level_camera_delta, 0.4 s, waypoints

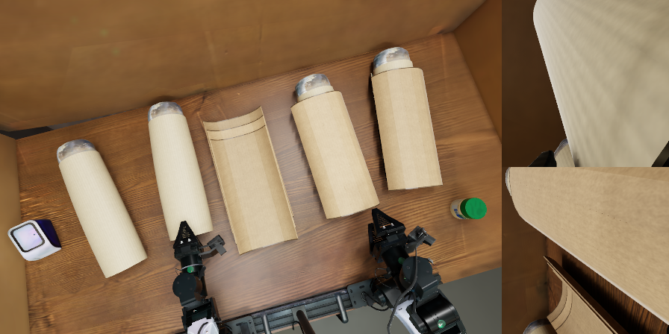R 322 835 -9, -25 52 82, 15 86 -49, 73. L -187 907 -29, -25 30 92, 7 95 -29, 28. Camera 1034, 0 99 16, 100 0 0

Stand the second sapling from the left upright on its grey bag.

R500500500500500500501 L496440525521500505472
